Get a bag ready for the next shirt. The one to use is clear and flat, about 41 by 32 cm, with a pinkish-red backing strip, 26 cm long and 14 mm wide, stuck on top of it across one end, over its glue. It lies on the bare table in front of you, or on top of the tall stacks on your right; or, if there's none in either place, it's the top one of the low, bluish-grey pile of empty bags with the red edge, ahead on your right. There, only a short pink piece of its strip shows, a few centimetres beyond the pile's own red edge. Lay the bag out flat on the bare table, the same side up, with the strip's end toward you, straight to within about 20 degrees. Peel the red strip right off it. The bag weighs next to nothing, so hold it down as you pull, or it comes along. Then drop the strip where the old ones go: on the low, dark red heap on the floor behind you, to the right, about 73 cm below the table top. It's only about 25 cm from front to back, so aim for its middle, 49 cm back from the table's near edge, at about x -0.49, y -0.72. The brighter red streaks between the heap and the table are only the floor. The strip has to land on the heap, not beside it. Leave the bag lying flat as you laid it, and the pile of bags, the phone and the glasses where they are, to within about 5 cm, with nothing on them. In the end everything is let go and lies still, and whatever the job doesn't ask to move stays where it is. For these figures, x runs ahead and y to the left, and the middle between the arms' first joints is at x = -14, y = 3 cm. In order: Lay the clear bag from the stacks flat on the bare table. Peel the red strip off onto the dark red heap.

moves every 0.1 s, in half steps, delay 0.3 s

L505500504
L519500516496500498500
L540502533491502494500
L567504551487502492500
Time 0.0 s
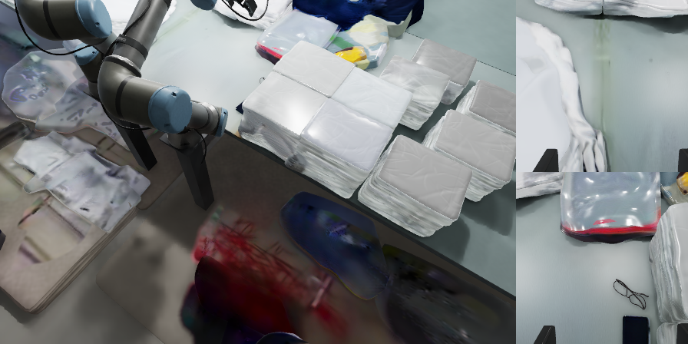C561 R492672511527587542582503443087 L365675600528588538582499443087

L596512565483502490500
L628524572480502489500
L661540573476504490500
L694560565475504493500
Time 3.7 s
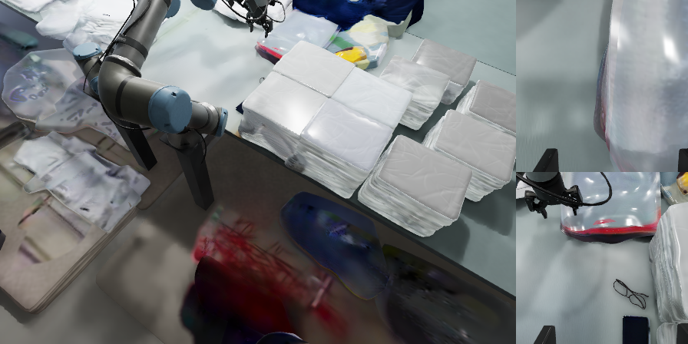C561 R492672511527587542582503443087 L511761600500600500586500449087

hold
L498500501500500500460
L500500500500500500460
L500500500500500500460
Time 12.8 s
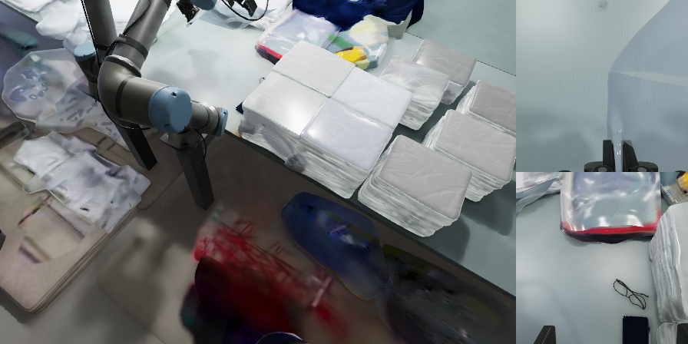C561 R492672511527587542582503443087 L416751601500600500586500449009

L401574354
L410570363
L424562380
L440550407
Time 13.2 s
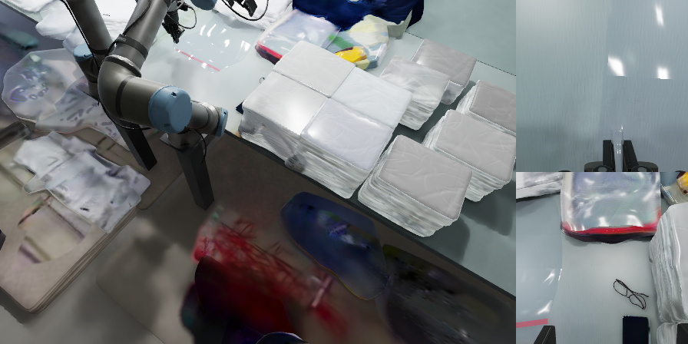C561 R492672511527587542582503443087 L398763575500600500586500449009

L463532443
L483514475
L497502495
hold
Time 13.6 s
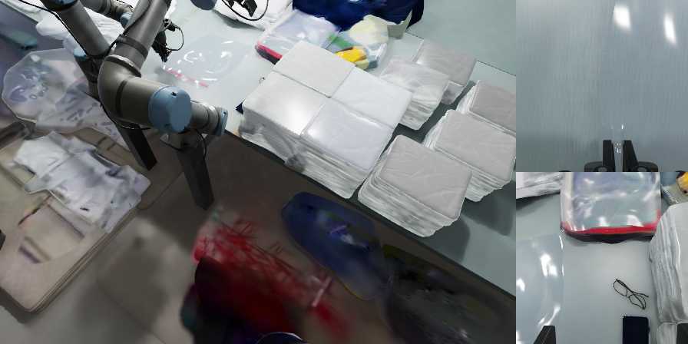C561 R492672511527587542582503443087 L386773556500600500586500449009

hold
hold
L500500500500500500524
L500498500500500500524
L500490500500500500524
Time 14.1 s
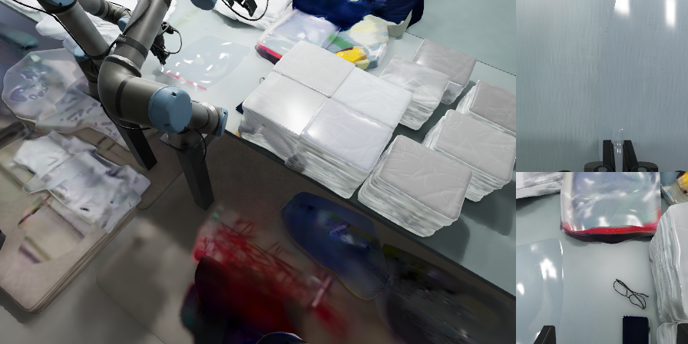C561 R492672511527587542582503443087 L386773556500600500586500449009

L500484500500500500512
L501478502
L501478502
L501484502
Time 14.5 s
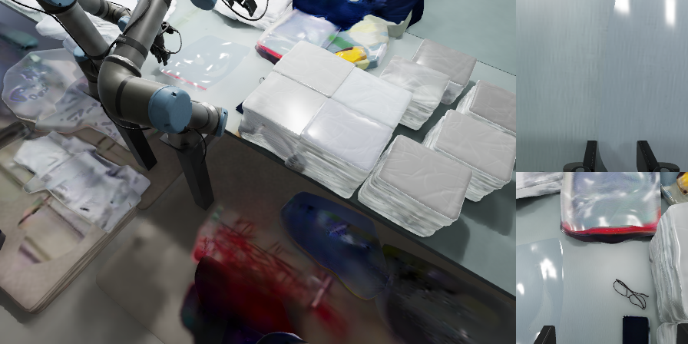C561 R492672511527587542582503443087 L386772556500600500586500449033

L501492502
hold
hold
R496508505499496498500
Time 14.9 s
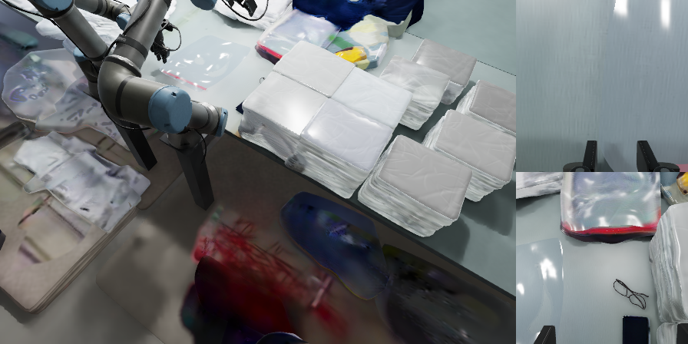C561 R492672511527587542582503443087 L386769556500600500586500449033

R489528520494488499500
R477558540488474496500
R462592561482458495500
R445622572475444493500
R429646574473434492500
R416662568470428492500
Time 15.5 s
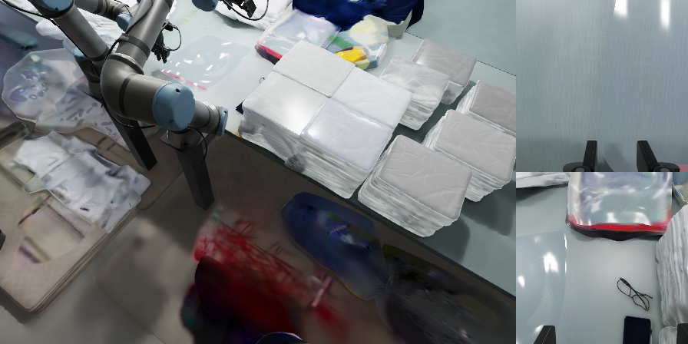C561 R489681517523589540589498454087 L386769556500600500586500449033

R402676556470420492500
R394684540470416492500
R390686518470412492500
R391682498470412492500
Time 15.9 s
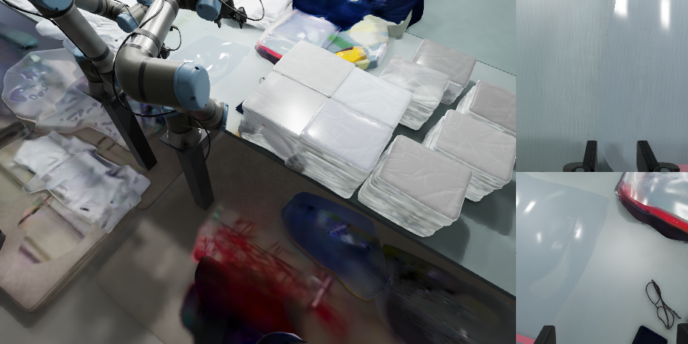C561 R475708530512594531599489497087 L386769556500600500586500449033

R398672479471414493500
R408658462473418497500
R422638452476426497500
R436618447479434498500
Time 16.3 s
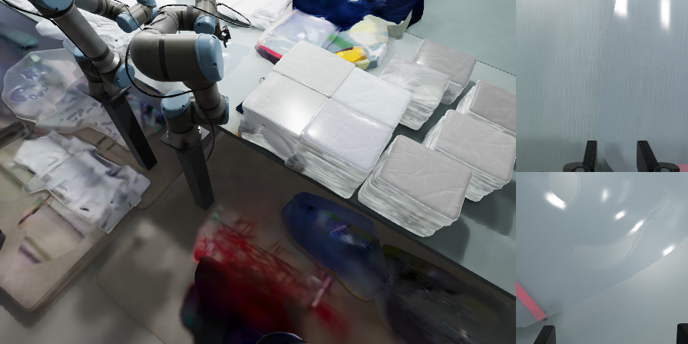C561 R453745530502599515581490557087 L386769556500600500586500449033

R451592451483446497500
R466568458487460499500
R481540472492474498500
R491518487496488501500
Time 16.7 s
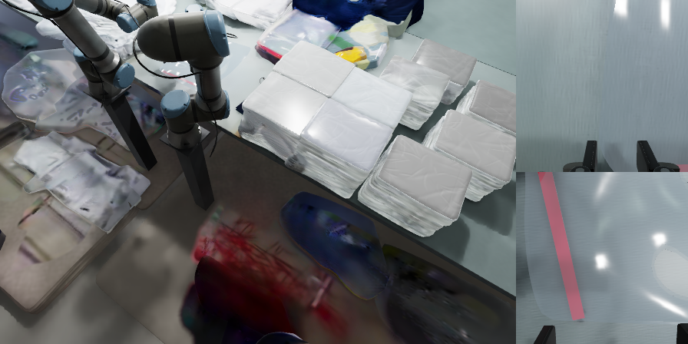C561 R442765521500600503553498585087 L386769556500600500586500449033

R498506497
hold
hold
hold
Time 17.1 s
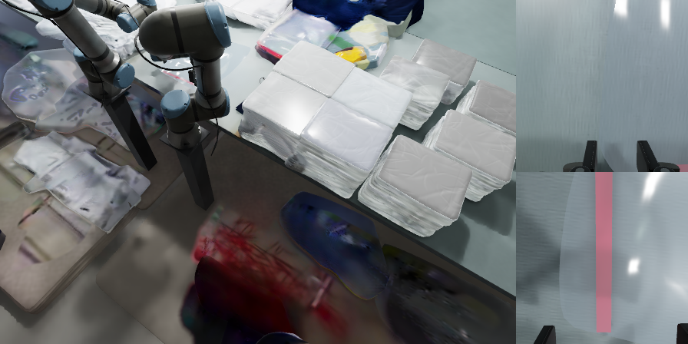C561 R440768518500600500546500589087 L386769556500600500586500449033

hold
L502500499500502500500
L503502498499508498500
L508502494499518496500
L514502493497528492500
L519504489497536492500
L524504486498542490500
